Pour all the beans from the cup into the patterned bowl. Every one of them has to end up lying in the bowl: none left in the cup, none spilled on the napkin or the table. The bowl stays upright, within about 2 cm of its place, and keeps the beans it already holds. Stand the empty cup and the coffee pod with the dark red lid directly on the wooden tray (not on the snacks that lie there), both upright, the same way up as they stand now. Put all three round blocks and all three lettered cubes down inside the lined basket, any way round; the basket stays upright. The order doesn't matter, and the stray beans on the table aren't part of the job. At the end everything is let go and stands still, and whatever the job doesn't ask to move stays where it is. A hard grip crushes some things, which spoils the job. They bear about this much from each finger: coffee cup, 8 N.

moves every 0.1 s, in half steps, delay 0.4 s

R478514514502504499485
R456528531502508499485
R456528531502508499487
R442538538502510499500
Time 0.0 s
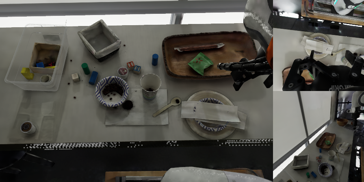C563 R579636315495599484401493489088e544551215

R435542543504512499500
R425548549504514499500
R440538540504512499500
R438540541503512501500
R435542543504514499500
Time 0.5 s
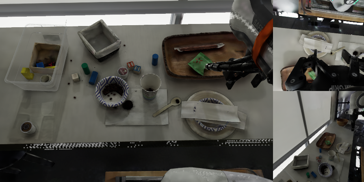C563 R573640320496599485400494492072e544550217

R426548548504516499500
R439540538503514501500
R437542539503514501500
R435542543503514501500
R426546548504516499500
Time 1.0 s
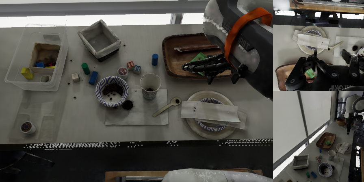C563 R563646327496599487400495498072e544548222

R439538538503512501500
R437542539503512501500
R435544543503514501500
R426546548504516499500
R439538538503514501500
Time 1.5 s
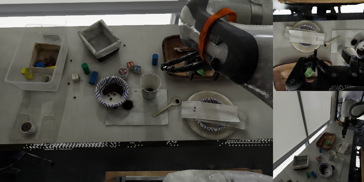C563 R551654335496599489400497505072e544546230

R437538542503514501500
R434538546503514501500
R427542553503516501500
R438534543503512501500
R436538545501512502500
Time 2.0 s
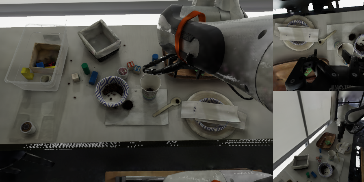C563 R541661341497600491401498510072e543545238

R434540548501514502500
R425544554503516501500
R439536545501514502500
R434538546501514502500
R434540548501514502500
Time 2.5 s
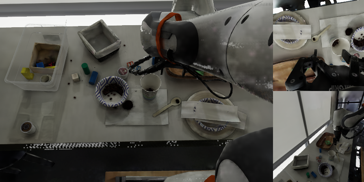C563 R531667348498600493401499516072e542544248

R425544554503516501500
R438536543502512499500
R436540545502512499500
R436542549502514499500
R433546554503514498500
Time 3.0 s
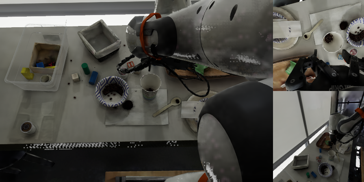C563 R521674356498600495403499523072e540545259

R446538545502510496500
R444542546502510496500
R442544550502512496500
R434546556504514495500
R446538545502510496500
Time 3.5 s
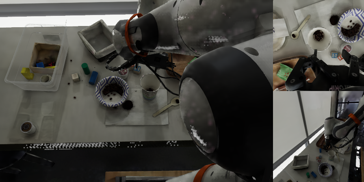C563 R507682364497600496405498531072e537549272

R443542547502510496500
R441546548502512496500
R439548552504512495500
R448542544502510496500
R459546536502508496500
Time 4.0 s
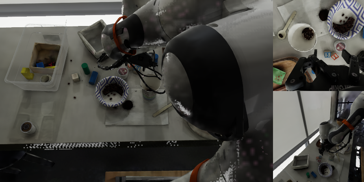C563 R497688371498600497407499537072e534553283

R472546530502508496500
R482546527502506496500
R488542522502504496500
R492536520
R495528518502504496500
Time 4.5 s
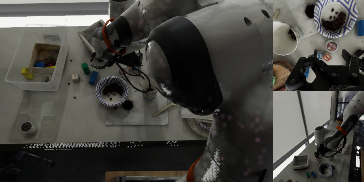C563 R488695376499600498409499541072e530559291

R495522515503504498500
R495520515503504498500
R496520512504504495500
R496520512504502495500
R498516511
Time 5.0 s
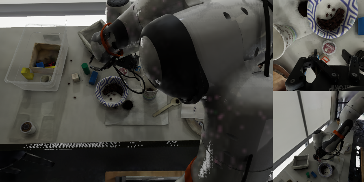C563 R485701379499600498410500543072e528563297

R501512509
R503508508
R504504507
R506502506
R506502506
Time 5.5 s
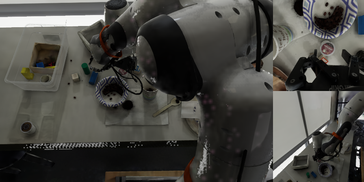C563 R484704380499600499410499544072e527565299

R505502504
R502502503
hold
hold
hold
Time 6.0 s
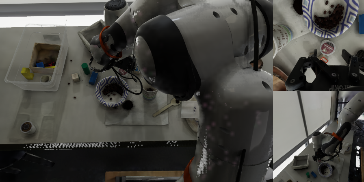C563 R484704380500600500410500544072e527565299

hold
R497516502
R494530506
R495544503
R497554502
R498556501
R498556501
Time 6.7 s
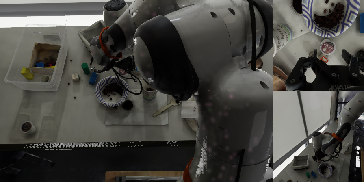C563 R484705381500600500410500544072e526566300

R499538503
R499522503
R498506504
hold
R498496501500500500460
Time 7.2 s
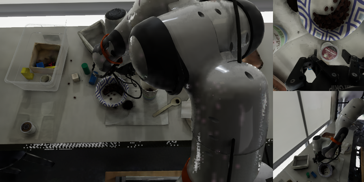C563 R484716381500600500410500544072e524570304

R499496498500500500460
R501498497498502501460
R501498497498502501460
R502498496498500501460
R502498496498500501460
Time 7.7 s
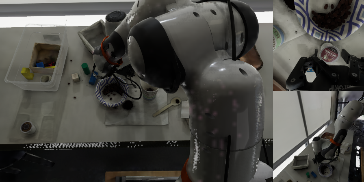C563 R484717382500600500410500544065e524572305

R502498496498500501460
R502498496498500501460
R502498496
R502498496
R502498496
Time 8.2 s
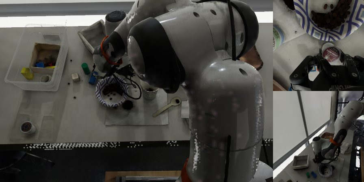C563 R483717382500600500410500544048e524572305

R501498494
R502466492
R504434488
R529398493498510501490
R554374498498520501490
R580392502500528500490
R595422502500534500490
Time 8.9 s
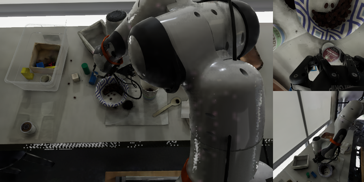C563 R484716382500600500411500545048e525571304

R598454503500536500490
R596476504500538500490
R593484506500540500490
R589486508500540500490
R588482509500540500490
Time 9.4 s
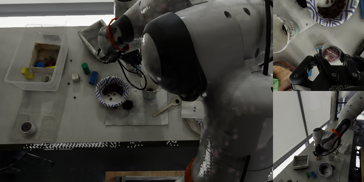C563 R497698385500600500418500558048e530563297

R587480512500540500490
R587478512500540500490
R587478512501540502490
R588476514501540502490
R586478515499538503490
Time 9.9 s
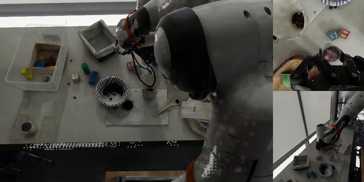C563 R515697388501600500434501575048e535561296

R586478515498540501490
R585478520498540501490
R582478523500540500490
R581490525500538500490
R582504527500538500490
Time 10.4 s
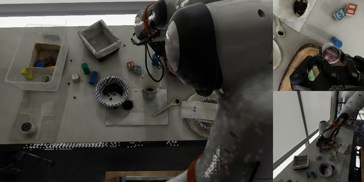C563 R533695391500600500453500588048e539560295

R571514525500534500490
R551542524500526500490
R531560522500518500490
R517568522501514502490
R508556526503510501490
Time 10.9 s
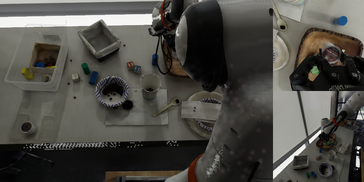C563 R550693393500600500474500597048e542561296

R506548527504508499490
R503540527504504499490
R502536525
R501534523
R501532523
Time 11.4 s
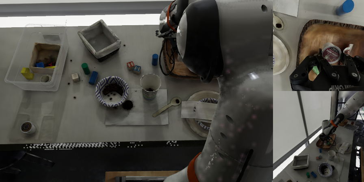C563 R554701393500600498481502598048e544564300

R499530524
R499528524
R498528523
R498524523
R498518523
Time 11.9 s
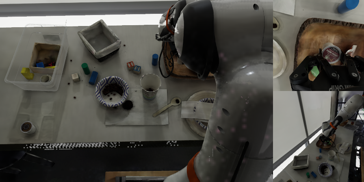C563 R554707393500600498482502598048e543567303

R498514523
R498510523
R497508521
R497508521
R497508521
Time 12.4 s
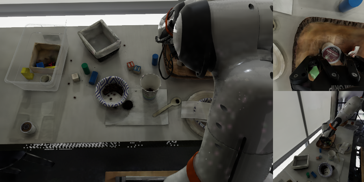C563 R554710393500600498483502598048e543569305

R498508518
R496506512
R497504507
hold
hold
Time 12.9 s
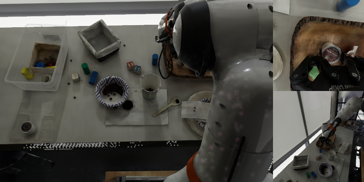C563 R554710395500600499483501599048e543569306

hold
hold
hold
hold
hold
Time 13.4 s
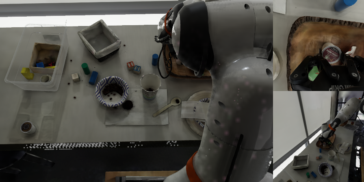C563 R554711396500600500483500599048e543570307

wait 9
R499498498500502500517
R499498498500502500517
R501498497500500500517
R501498497500500500511
hold
hold
hold
hold
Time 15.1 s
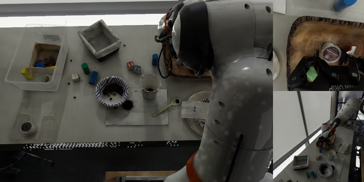C563 R554711396500600500483500599063e543570307

hold
hold
hold
hold
hold
hold
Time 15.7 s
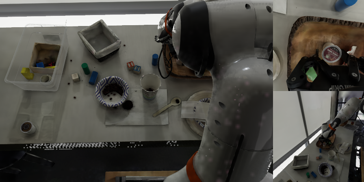C563 R554711396500600500483500599065e544570306

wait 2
R498472497501502502500
R496442493501502504500
R484428475502510518523
R471420452504516531523
R463436433506520542520
R463452422505520544512
R461466418505520544500
R460474421505522544500
R456476426506522546500
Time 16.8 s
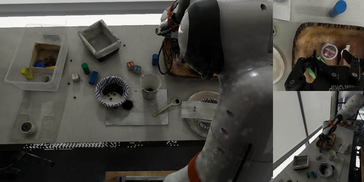C563 R551703395491600503489496599080e545565301

R457474428506522546500
R457470430507522548500
R458468432507522548500
R457466435507522548500
R457464435509524547500
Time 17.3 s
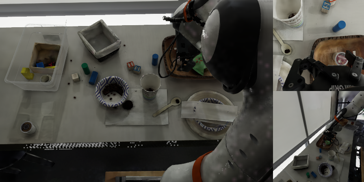C563 R544697382463592511505490599087e550557290

R457464438509524547500
R457464438509524547500
R456462440510524548500
R459462441510524548500
R461462444510524548500
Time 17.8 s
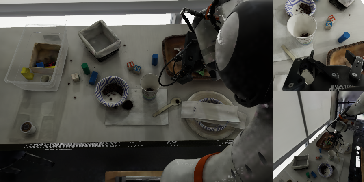C563 R536693368438575524525490596087e552553282

R464464445509526549500
R471494452508524545500
R478522459506522539500
R486536476505516530500
R496552493504512521500
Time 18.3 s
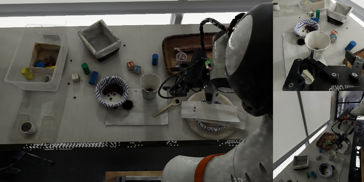C563 R528689356424555536539494592087e554551278

R503558508502508513500
R507556517501504509500
R508550523500504507500
R509542525500502507500
R511536524499504506500
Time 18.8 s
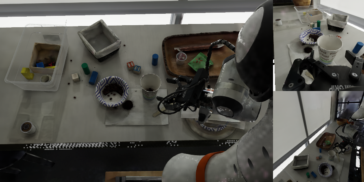C563 R522693347420538546549499587087e559554283

R513532523499504506500
R512530521499504506500
R512530521
R512530521
R513526520
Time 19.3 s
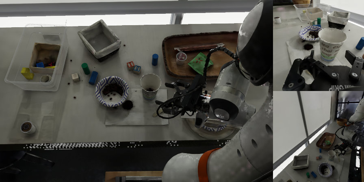C563 R522700347420538546549499587087e563559290

R512520518
R512516518
R512512518
R512510518
R512508518
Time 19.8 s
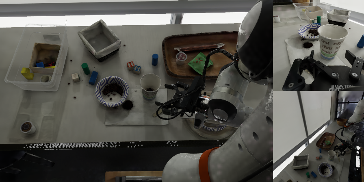C563 R522703347419537546549500587087e565562292

R510510515
R504510509
R499506506
R497504502
R496500501
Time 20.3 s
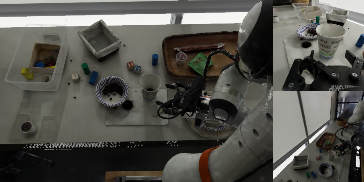C563 R524703349420536547551500586087e566563294

R494496499
R497496499
R499496498
R502496499
R503496498
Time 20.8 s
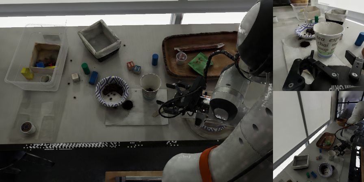C563 R524705350419536547551500586087e566565296

R502496499
R502494499
R502494499
R502494499
R501496497
R501496497
R499498496
R499498496
R499500496
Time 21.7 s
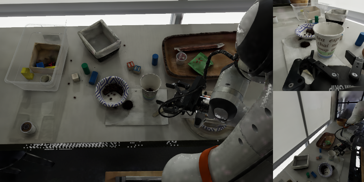C563 R524705350419536547551501586087e566565296

hold
hold
hold
hold
R487506506
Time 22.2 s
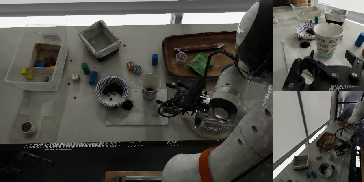C563 R523704350419536547551501586087e565564295

R474512515
R459516522
R448520527
R445522529
R452524529
R461524528
R474524522
R477524520
